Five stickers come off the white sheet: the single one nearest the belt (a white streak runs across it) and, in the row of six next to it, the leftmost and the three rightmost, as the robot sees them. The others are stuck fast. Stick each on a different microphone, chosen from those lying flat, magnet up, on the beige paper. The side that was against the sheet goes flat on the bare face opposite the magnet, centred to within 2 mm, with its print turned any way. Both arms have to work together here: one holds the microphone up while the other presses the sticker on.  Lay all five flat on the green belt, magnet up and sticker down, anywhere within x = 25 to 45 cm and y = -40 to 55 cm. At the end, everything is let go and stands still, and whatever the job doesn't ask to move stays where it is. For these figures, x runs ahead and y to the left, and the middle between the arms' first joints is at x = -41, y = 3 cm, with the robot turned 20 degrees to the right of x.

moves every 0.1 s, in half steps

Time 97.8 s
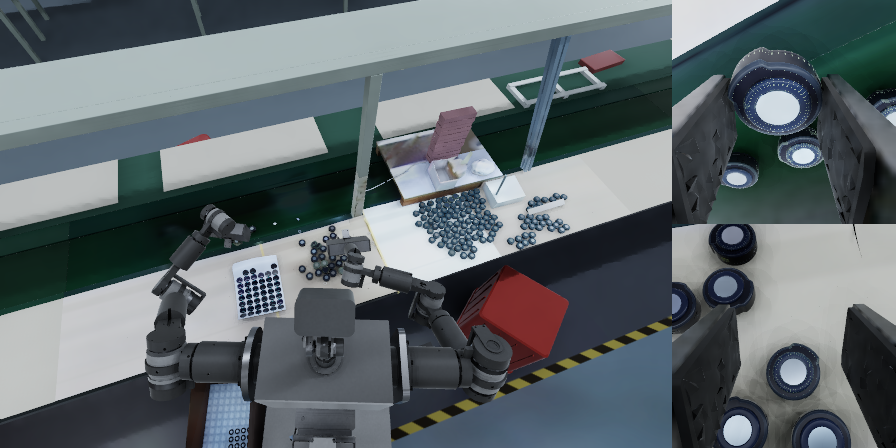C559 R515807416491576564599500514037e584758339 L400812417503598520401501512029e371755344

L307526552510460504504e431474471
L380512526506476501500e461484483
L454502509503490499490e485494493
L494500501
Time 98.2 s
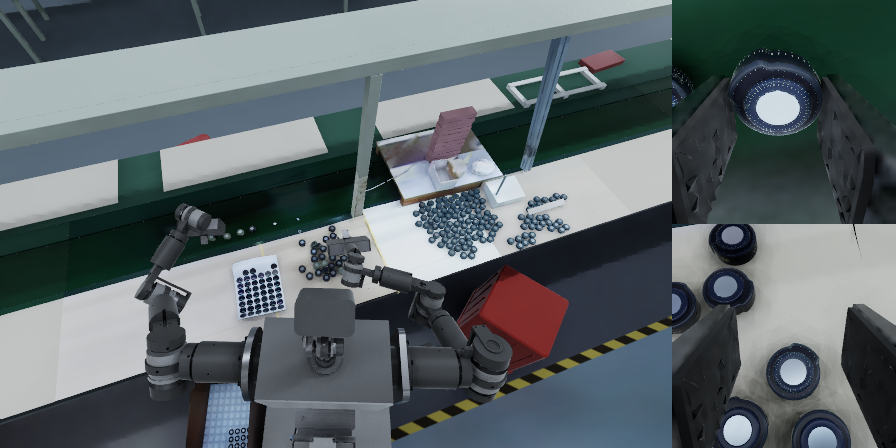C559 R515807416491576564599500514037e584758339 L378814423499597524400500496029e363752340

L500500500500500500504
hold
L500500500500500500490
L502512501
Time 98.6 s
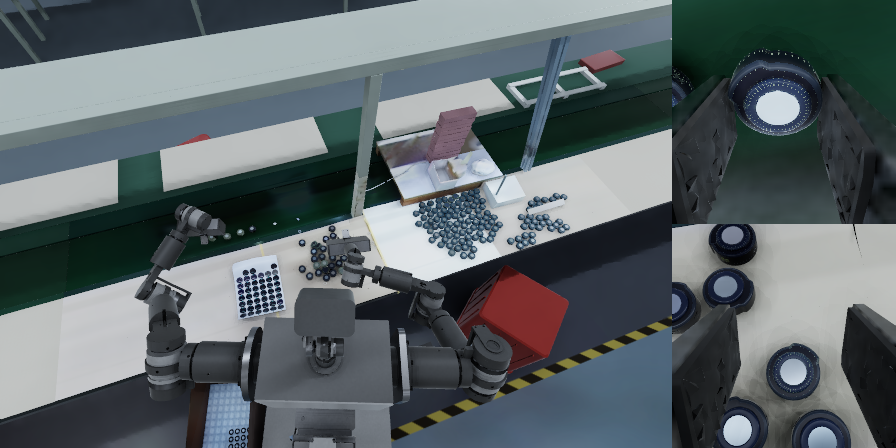C559 R515807416491576564599500514037e584758339 L378814423499597524400500496029e363752340

L500524500500500500504
L500516500
L500512500500500500490
L500514500e487488499
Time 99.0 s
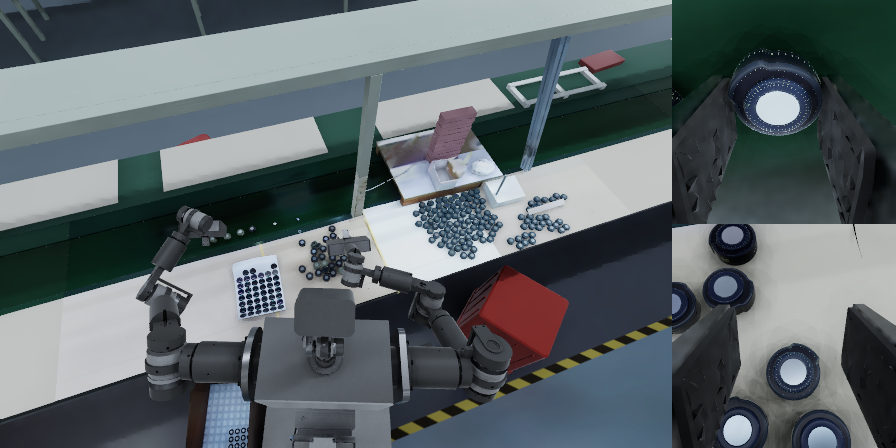C559 R515807416491576564599500514037e584758339 L379819423499597524400500496029e363753340

L500512500500500500504e484482499
L497506501
L498502499500500500514
L500500500500500500514
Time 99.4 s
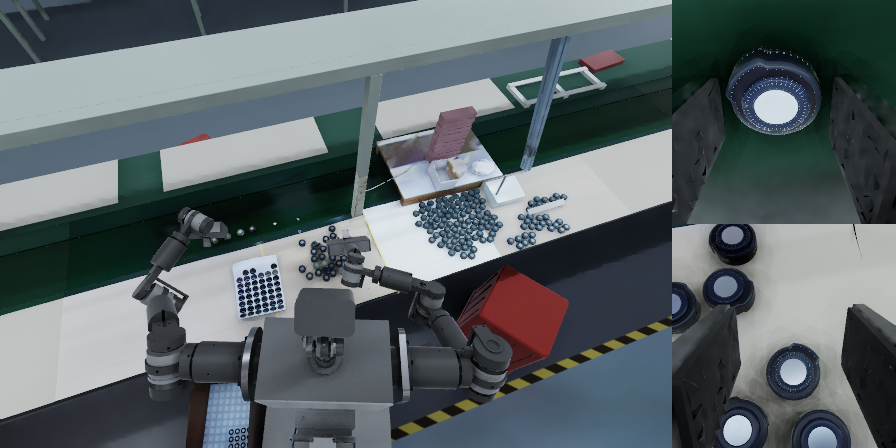C559 R515807416491576564599500514037e584758339 L379820423499597524400500496038e361751340

hold
hold
L498484499e486478503
L498468499e482468506
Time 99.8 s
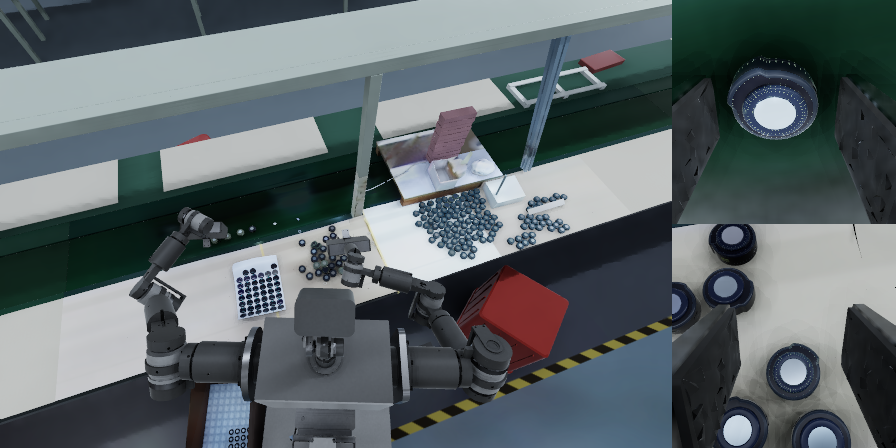C559 R515807416491576564599500514037e584758339 L379818422499597524400500496043e360749340

L524442489497498501489
L552424473496496500489
L566426466496496500500
L572434460493496500500
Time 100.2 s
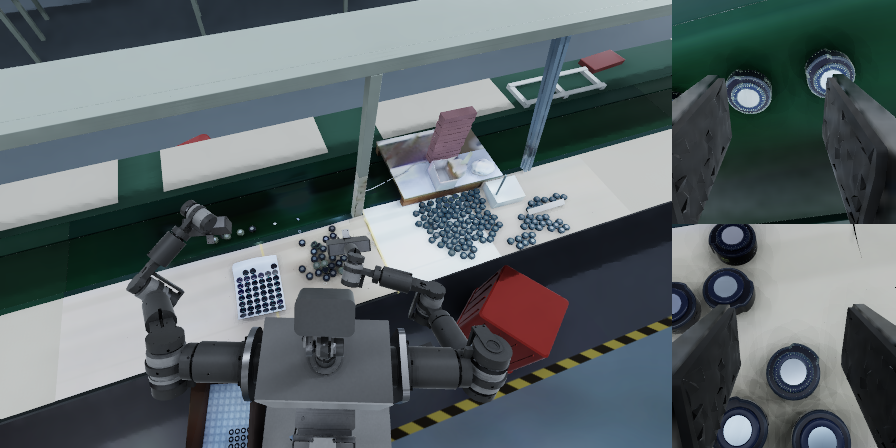C559 R515807416491576564599500514037e584758339 L390803416498598520400500492033e361744343

L576438458493496500500
L578440459496496500500
L578440459496496500500
L578442459494496499500
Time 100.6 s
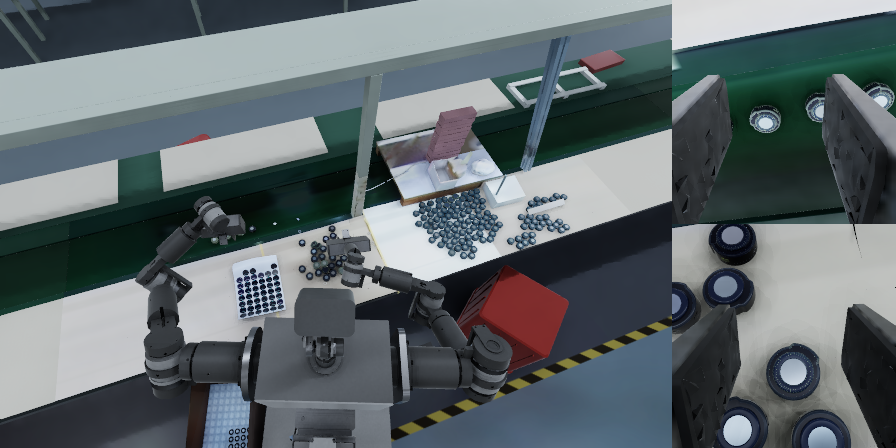C559 R515807416491576564599500514037e584758339 L406790407498599516401500487033e367741348

L545466476
L510492495
hold
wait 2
L521516492497498501500e517514503
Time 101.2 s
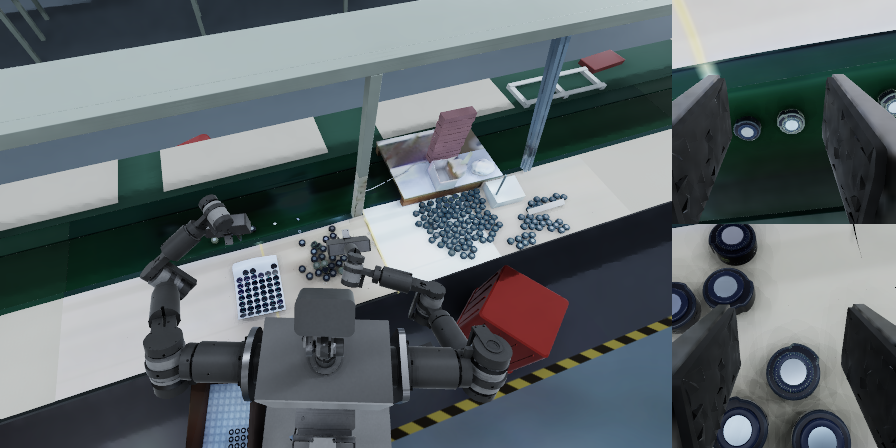C559 R515807416491576564599500514037e584758339 L411788405498599515401500487033e372742350

L572556467492494502500e556546509
L629592437487492502500e595580507
L657596414487490499500e616592495
L648574411490490496500e611580484
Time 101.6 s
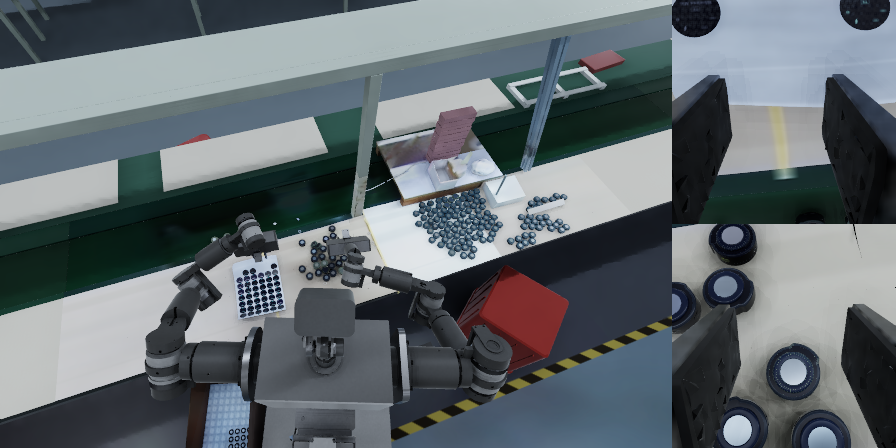C559 R515807416491576564599500514037e584758339 L438805391497600507402499479033e389755351

L598542436495494497500e574550483
L537516474e530518493
L507502497
hold
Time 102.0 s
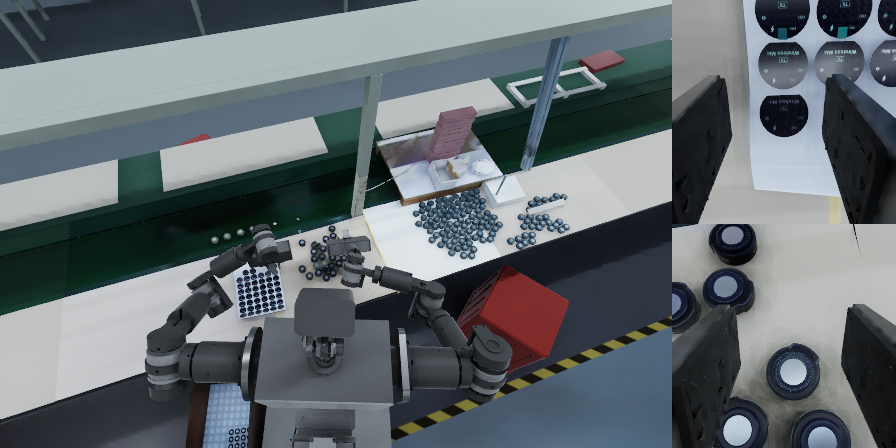C559 R515807416491576564599500514037e584758339 L447809385498600505402499478033e397761349

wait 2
R502512501 L497510501
R501524503504500500500 L496518502
R502528501 L496520502
R502528501504500500500 L496520502
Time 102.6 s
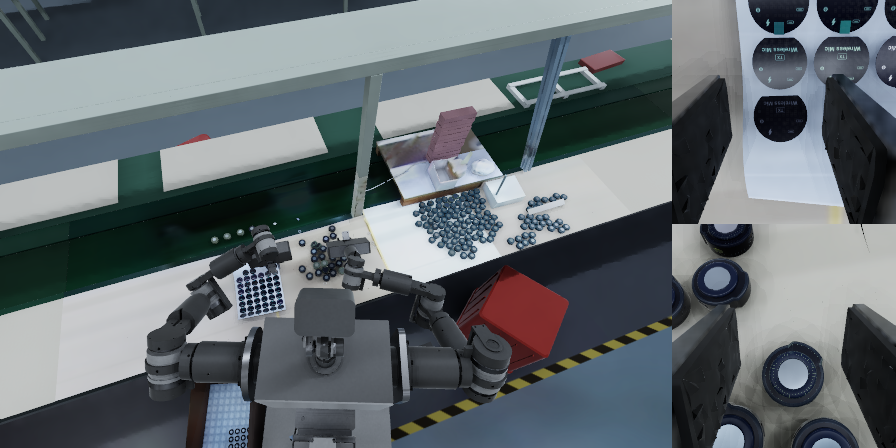C559 R516811416490574566599500514037e584761338 L446812386498600505403500478033e396762348

R502520501 L497516501e509516489
R502518501507500500500 L497514501e512518489
R499520502511500502500 L500518500498498499500
R500516500 L500514500
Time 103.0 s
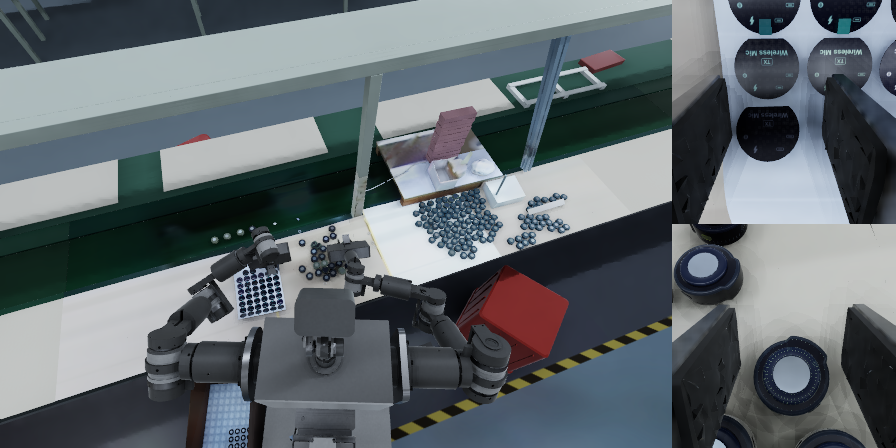C559 R516815417490570570599500514037e585764336 L445815386498600505403499477033e397765346

R501508498 L500508500
R500504500 L500504500
L500502500499498502500
R500502500500500500484 L502502501499498502485
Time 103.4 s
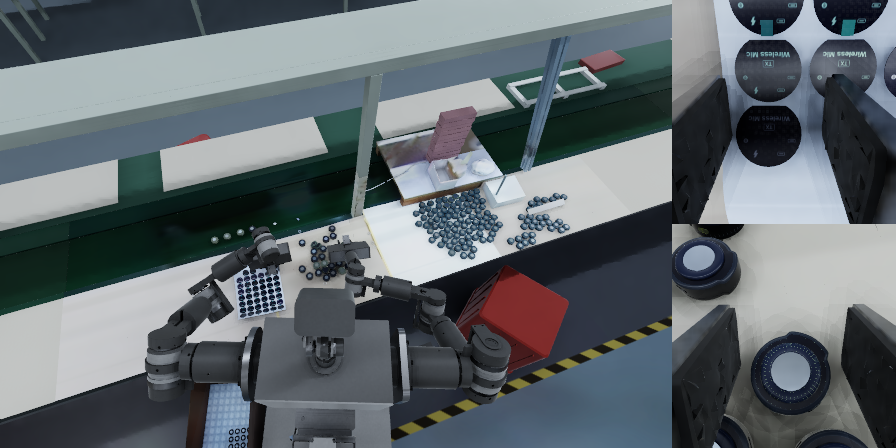C559 R516816417490570570599500514033e586764335 L445816386498600504403499476028e397765346

R498502499500500500484 L500502500500500500485
R500500500500500500494 L500500500500502500494e509510494
R500500500500500500494 L500500500500500500495e511510493
R500484500500500500494 L501486494500500500495
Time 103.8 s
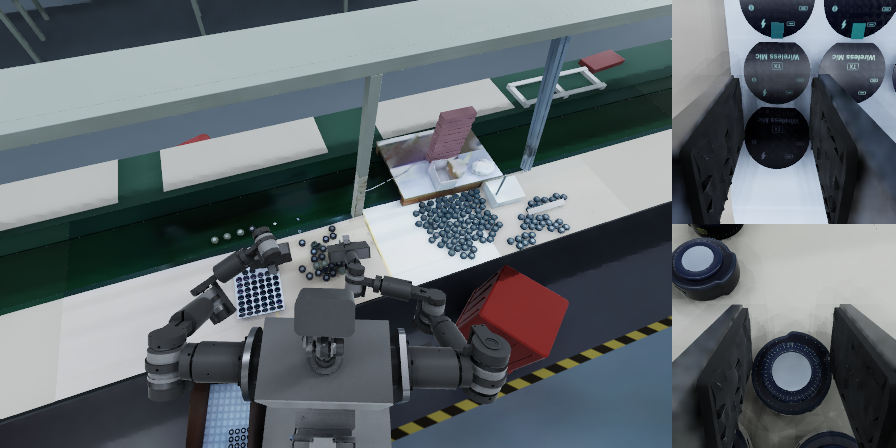C559 R516816417490570571599500514028e586764335 L445816386498600504403499476023e398766345

R500468500500500500504 L504472486500500500495
R498466499495500516500 L505468492500504486505
R497472498488500530500 L506470499500510474500
R498468496489500533500 L507468500501510472500
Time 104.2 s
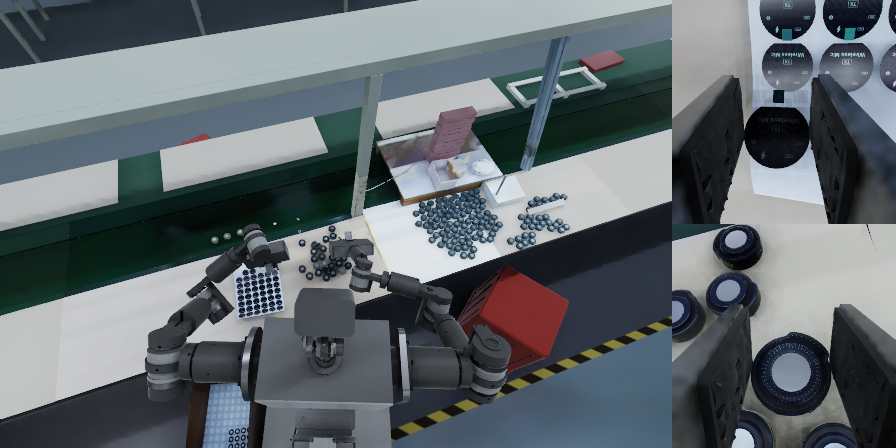C559 R515809416480571567598515514028e591764336 L447809384510599504402511481023e395767344

R495462492489500533500 L511462497500510469500
R495460490488500535500 L517458496500510469500
R493460489488498535500 L519458496499510471500
R492462486488498535500 L521460497499510471500
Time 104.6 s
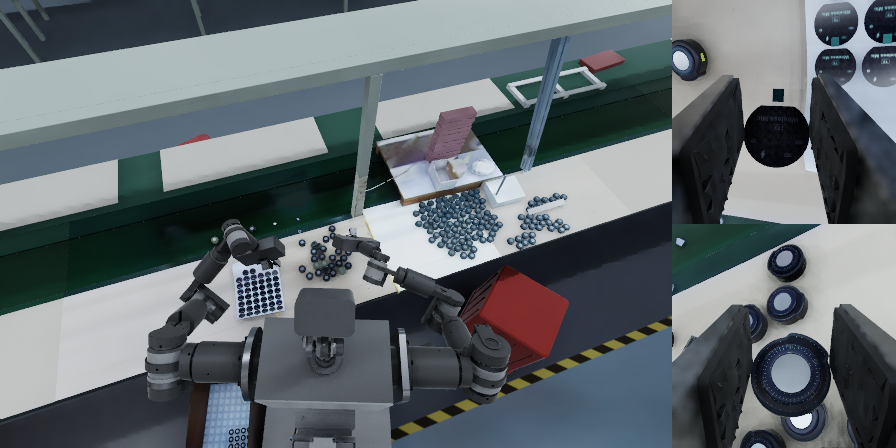C559 R514801414462570561592538513028e600765335 L450801384530595502405530488023e390768342

R490460482488500535500 L524458496500510469500
R488460481486500534500 L529458495500510469500
R485460479486500534500 L532458494500510469500
R486458477488500535500 L533458492500510469500
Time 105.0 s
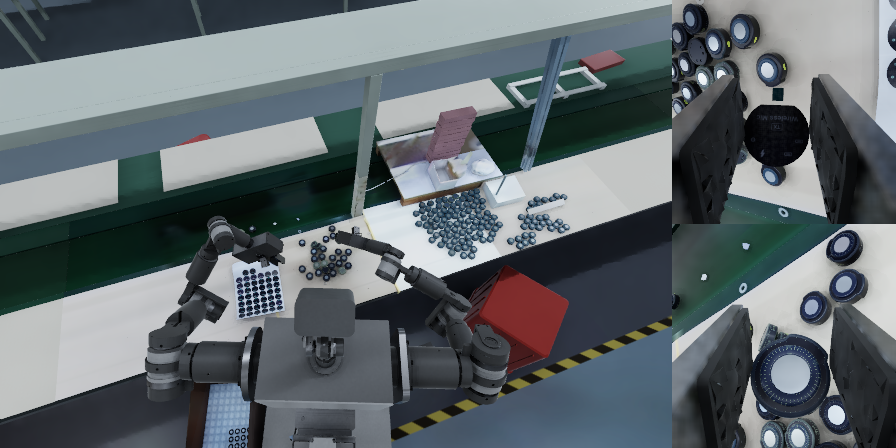C559 R510791409442562553576565508028e606769332 L457791382554584498416554496023e389769340

R484460473488498535500 L536458492499510471500
R482460472488498535500 L540458492499510471500
R482458472488500535500 L542458493500510469500
R481460470488500535500 L544456490500512469500
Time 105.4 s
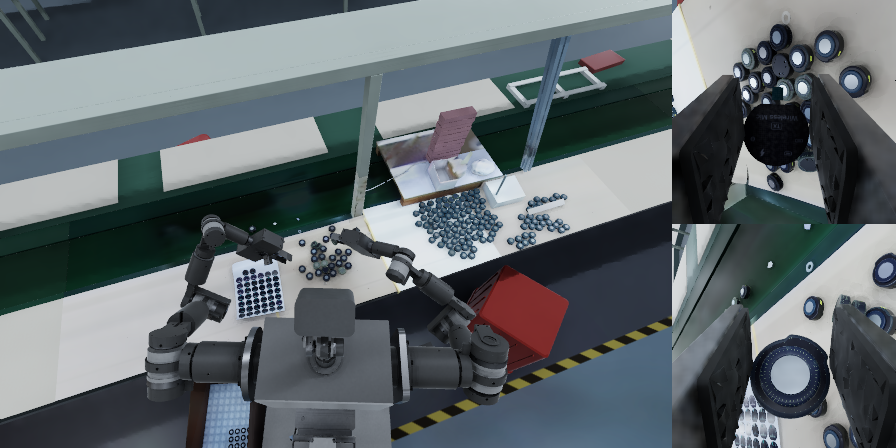C559 R506782403426549547556583501028e609773326 L465781380571570493430571503023e391771339

R479460466488500535500 L547456489499512471500
R477460465486500534500 L549456490499510471500
R476460464488498535500 L551456490500510469500
R475460461488498535500 L554458489500510469500
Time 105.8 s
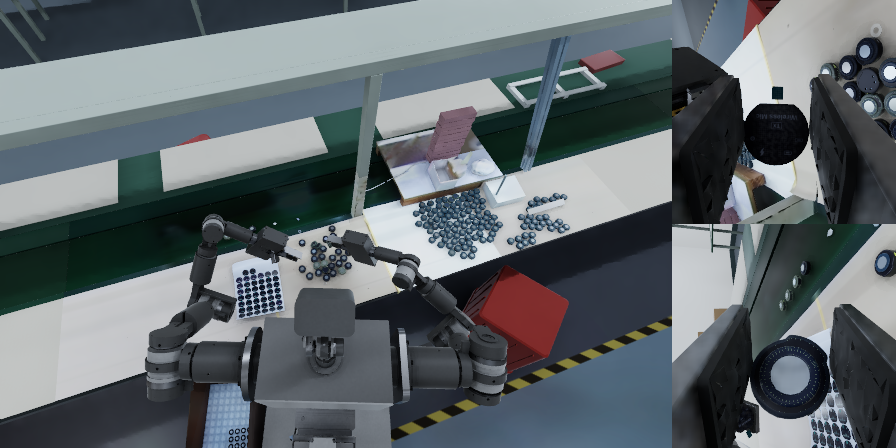C559 R502774396417534543535593494028e610778320 L475773378583555487446584508023e395772338

R476460459486500534500 L557458488500510469500
R477462462488500535500 L554460489500510469500
R476466464488498535500 L550462488499510471500
R482474472486498534500 L539472491499510471500
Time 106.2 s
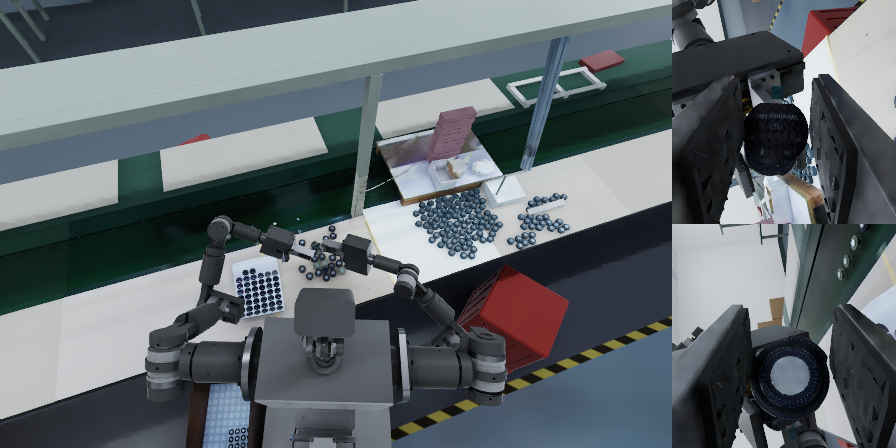C559 R496766387410515540509598485028e608784312 L486764376592535480467594511023e402774337

R487480480488500535500 L528478494500510469500
R495492490493500519500 L514488497499506483500
L503498499e492498502
L500500500e489498503
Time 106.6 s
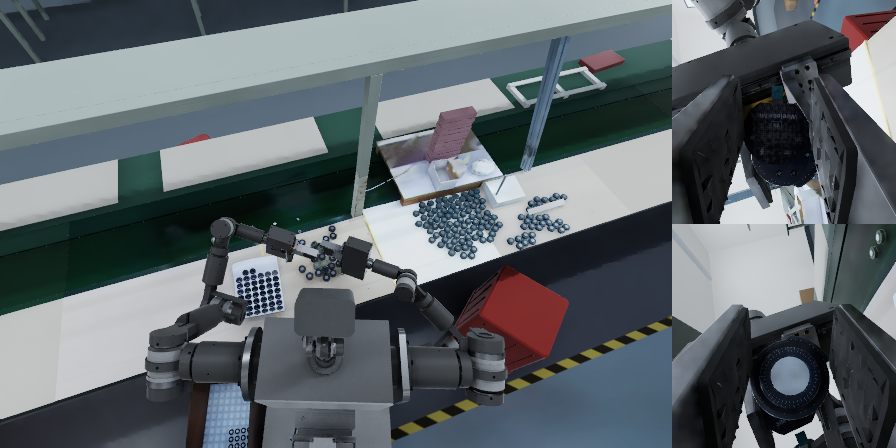C559 R494763384408503539495598479028e607786307 L490762375595521476481597512023e404775335

hold
hold
hold
L497504508
L497508517
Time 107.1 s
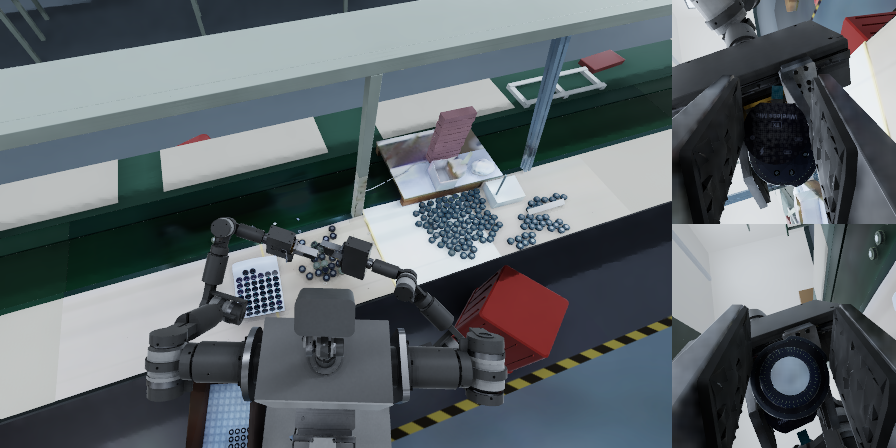C559 R494764385408503539495598480028e607786307 L490762376594521475481597512023e404775336

L503506514
L510502506
L513500506
L513502506e490494508
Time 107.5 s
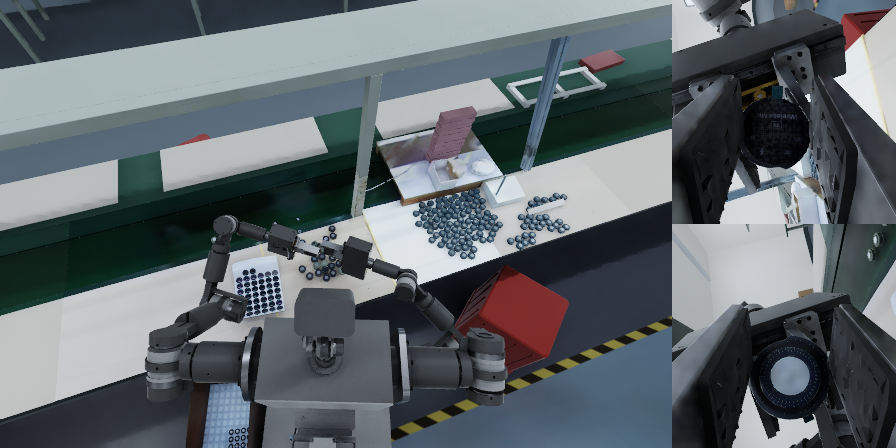C559 R495764385408504539495598480028e607786307 L492763378595521476481597512023e404774337

L510502504e487494506
L506502501
L504500500500500500515
L502500501500500500515
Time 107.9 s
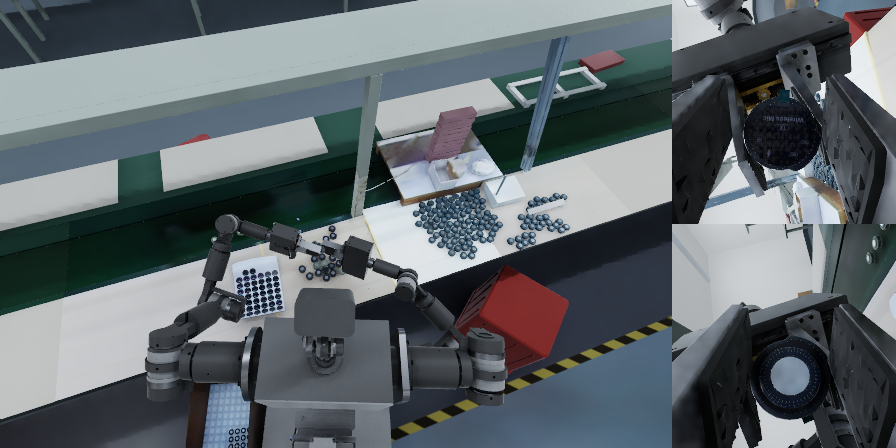C559 R495764385408504540495598480028e607786307 L493763378595521476481597512035e403773338

L500500500500500500505
hold
L490498496
L483498494e478502498
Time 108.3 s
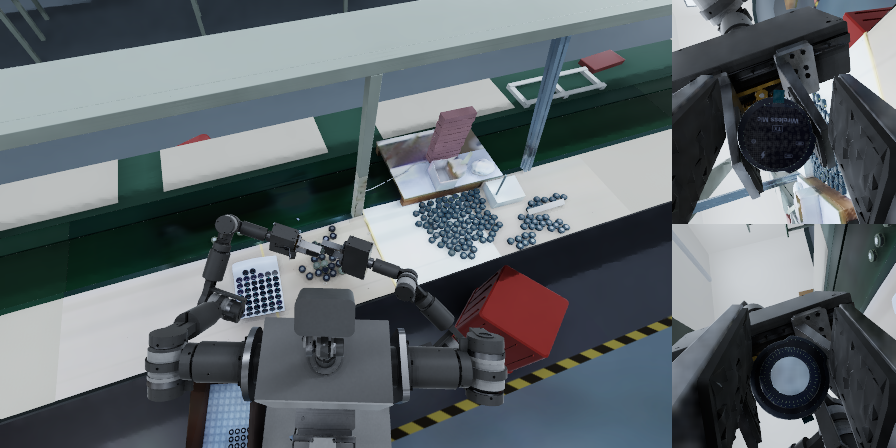C559 R495764385408503539495598480028e607786307 L492763378595521476481597512038e403773338

L489498495500500500473e481500500
L494498499500500500473
L500498500500500500492
L503500502
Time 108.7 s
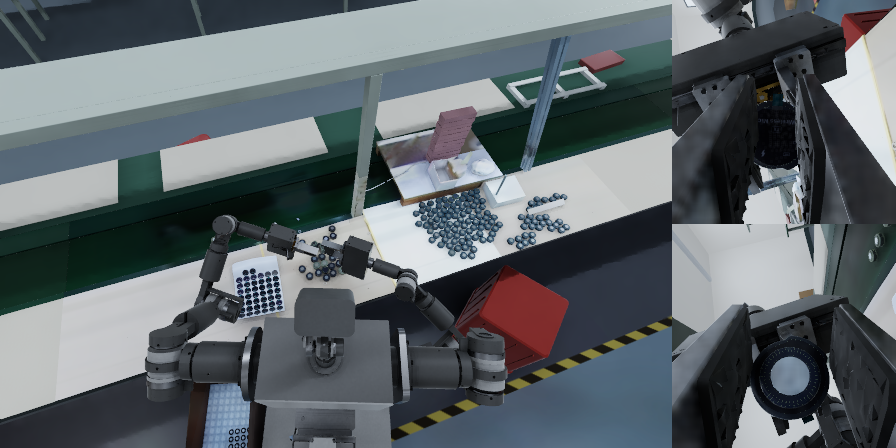C559 R495764385408503539495598480028e607786307 L491763378595521476481597512012e400773338

L507502504
L510502504
L508500503
L503500502
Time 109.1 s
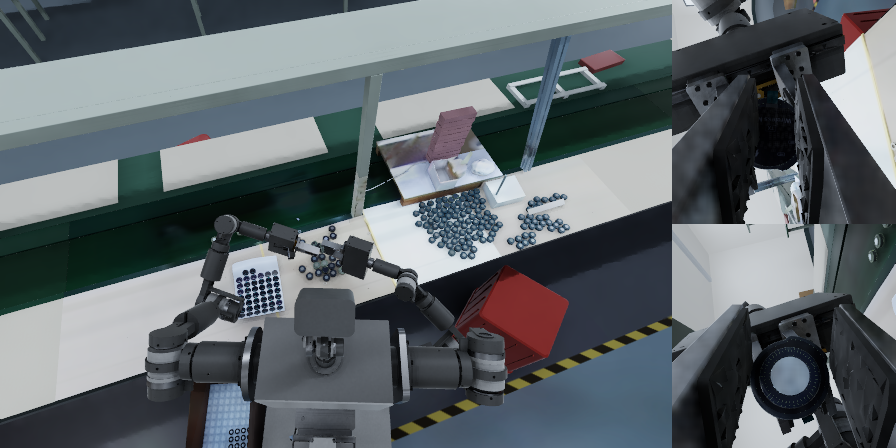C559 R495764385408503540495598480028e607786307 L492763378595522476481597512012e401773338

L495498497
L485496493
L473488490500500500530
L465480488500500500530
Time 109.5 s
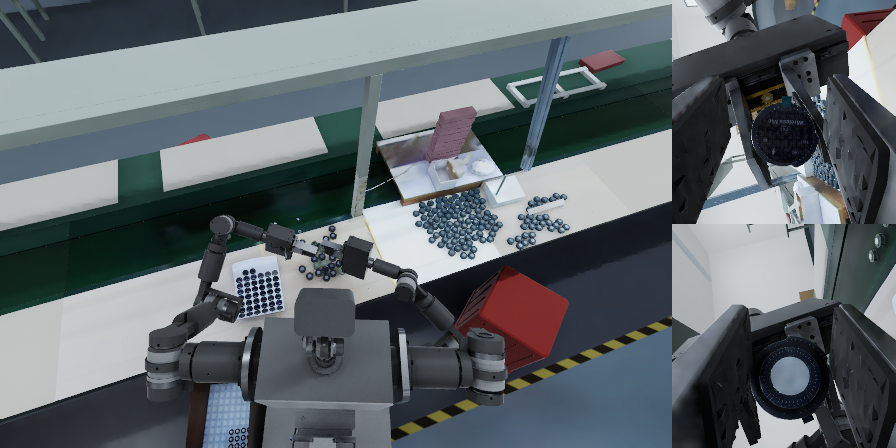C559 R495764385408503540495598480028e607786307 L488761377595521476481597512038e399773337

L457472482500500500508
L451466481
L471480489
L495496497
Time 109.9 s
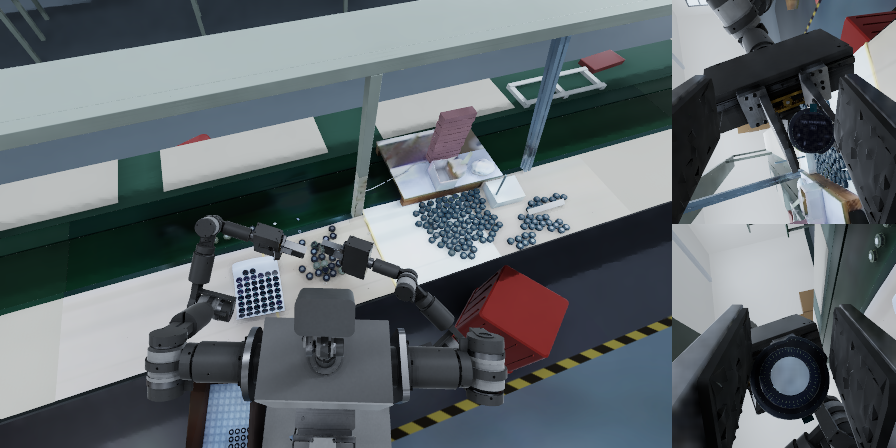C559 R495764385408503540495598480028e607786307 L481756374595521476481597512042e394773337

hold
hold
R486510489507496493500e495498504
R454542460526486469500e489492517
R428582430550472442500e482484536
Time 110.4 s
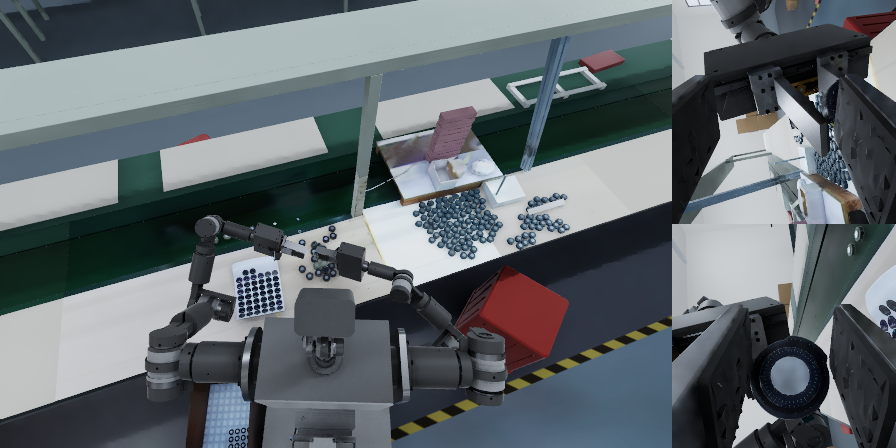C559 R488770378407514533513599494028e605785310 L481756374595521476481597512042e394773337

R425616416570460421500e475476551
R447636422584454411500e471470557
R480638445593452407500e471466555
R510624476593452412500e469466549
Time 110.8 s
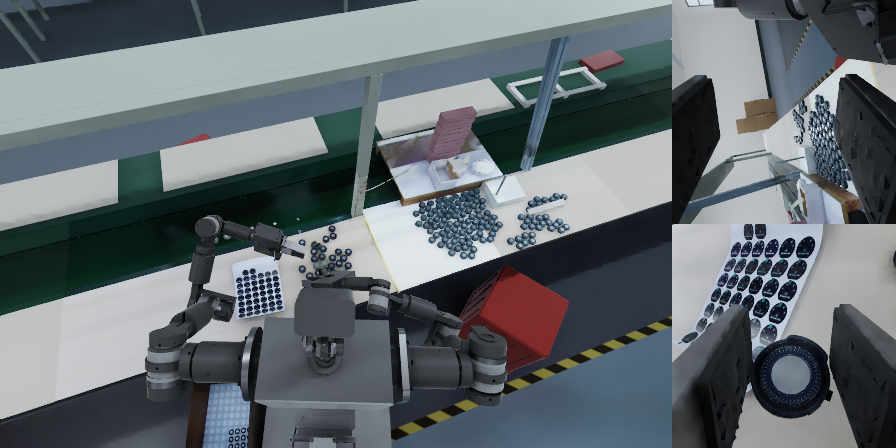C559 R479796365418553524556562555028e600779320 L481756374595521476481597512042e394773337

R527592503583458424500e473468544
R530558516565470441500e477474533
R521528515538482465500e486484519
R507508507513494487500e493494507
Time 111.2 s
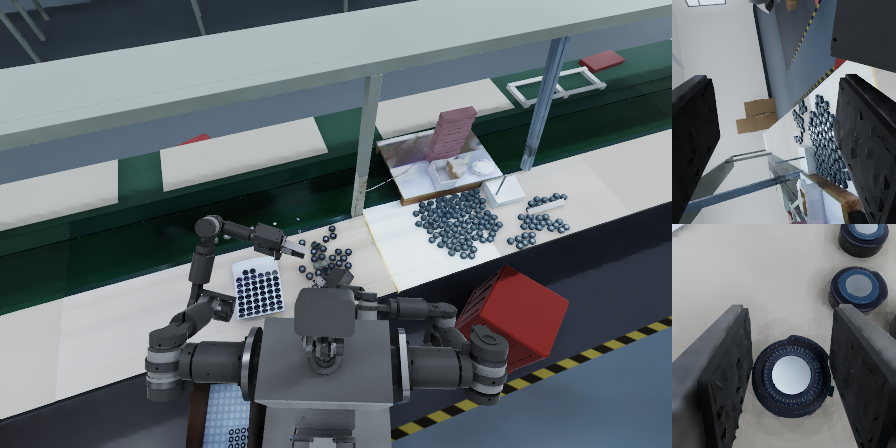C559 R484810366439570537553501585028e596774327 L481756374595521476481597512042e394773337

hold
hold
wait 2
R500510500 L500502500511506512500
R500520500 L497504501523510524500
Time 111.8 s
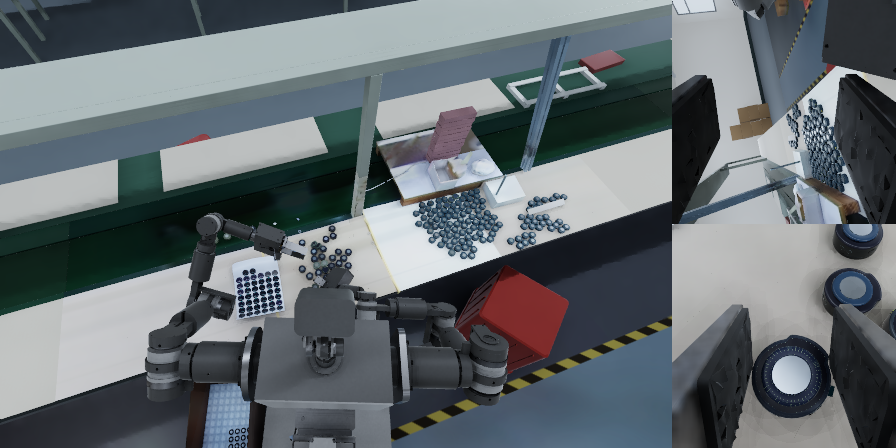C559 R484811366440571538553499585028e595774327 L481756373592528474476595518042e394770339

R500520500 L497502501525510528500
R500518500 L499500502525510528500
R500512500 L499500502525512528500
R500508500 L499502502525512528500
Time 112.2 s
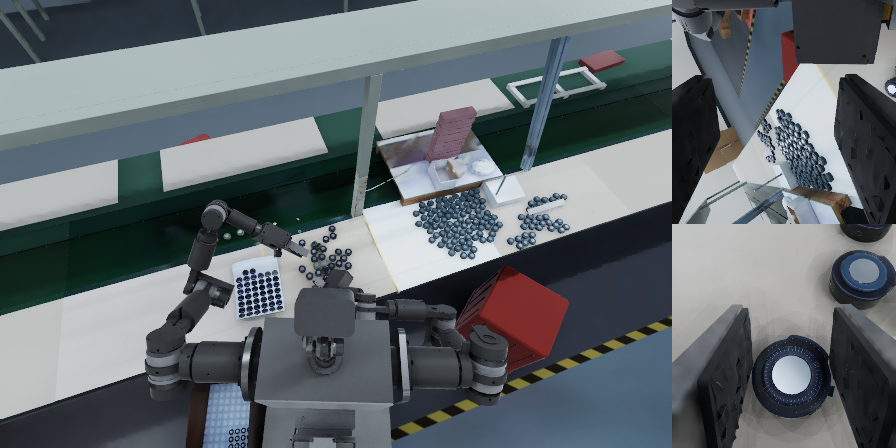C559 R484814366440571538553499585028e595775326 L481757374582552475459583538042e394760348

R500504500500500500514 L499500502525510525500
R500502500500500500509 L497500501525510525500
L497500501525512528500
R500500500 L499500502525512528500
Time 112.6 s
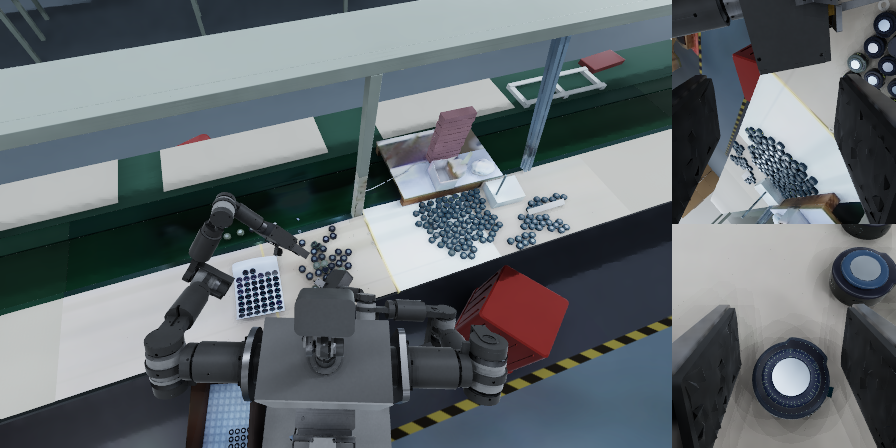C559 R484815366440571538553499585037e595775326 L480758374569569479449567554042e396751354

R500486500 L499492502525510528500
R500472500 L499486502525510528500
R517454506498504499500 L498474503526512526500
R533442511497510498500 L498464503525512528500
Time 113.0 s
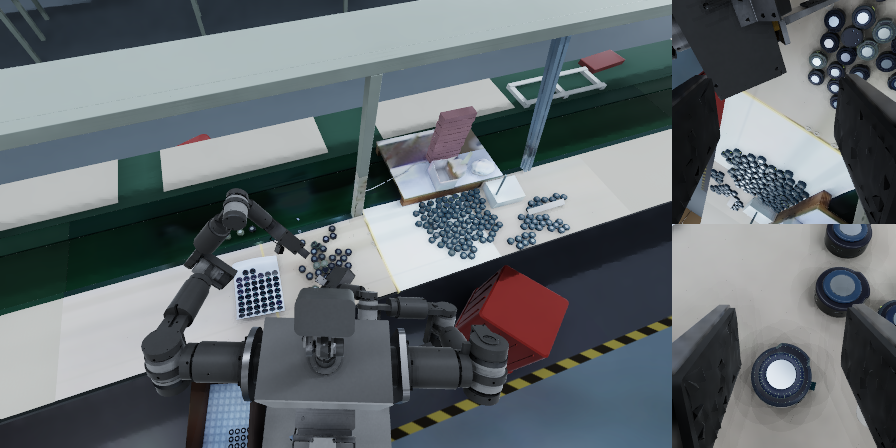C559 R486809367441571538554499584037e595773328 L480755374552585489443543569042e401738359

R521466508498506499500 L499476502514506516500
R505494503 L500492500e514498500
R500500500 Le510510499
hold
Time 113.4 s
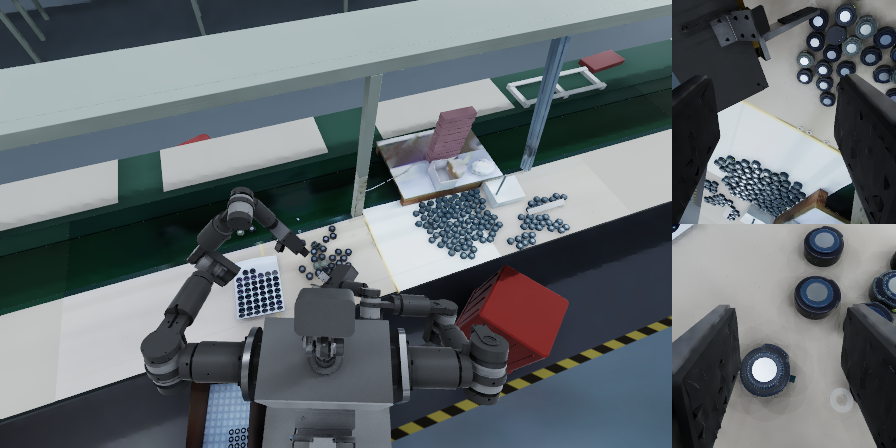C559 R488805368442572539556500583037e596772329 L479752374545589494442535573042e404733360

hold
hold
R522498509499508497500e508496505
R575492530493524493500e531480519
R631482551487538487500e555462532
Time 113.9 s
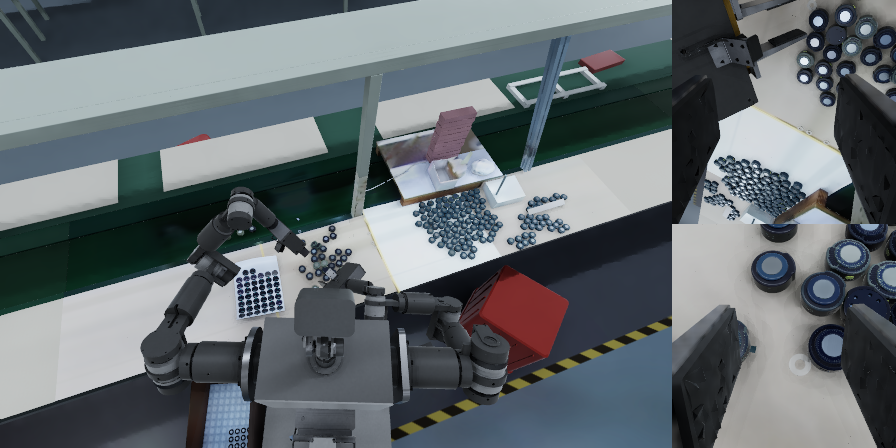C559 R500804372450576543566501575037e601769332 L479752374545589494442535573042e405733360

R658470556486546484500e566450534
R648466545490544486500e560450528
R599474526496528491500e542466516
R536488511499510497500e516486505
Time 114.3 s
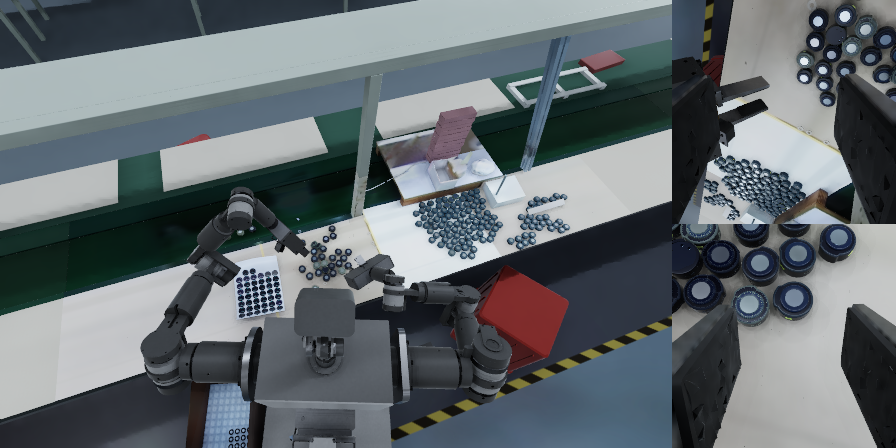C559 R525798380469581549584499555037e611761336 L479752374545589494442535573042e405733360

R506498501
hold
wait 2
L501508503e501506498
L501532506502500504500e505520496
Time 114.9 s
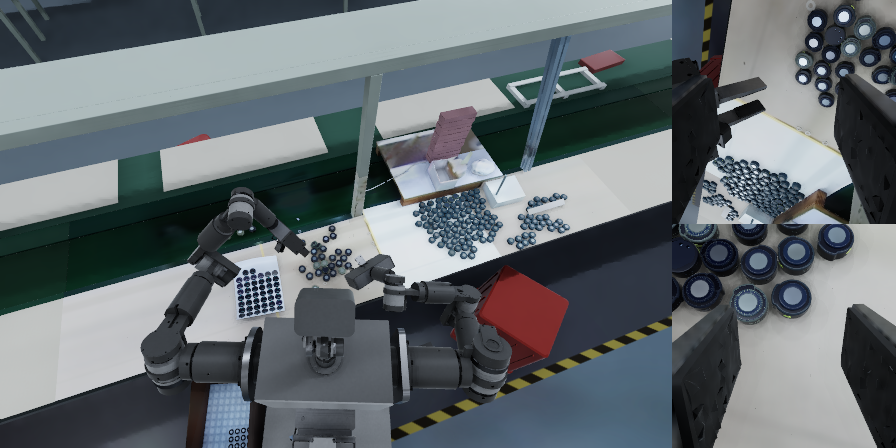C559 R525798380469582549584499555037e612760337 L479754375544589494441534573042e405735360

L502562508504500509500e510534492
L504586509506500513500e516550486
L504604505508500517500e522562480
L506616499508500517500e523572474
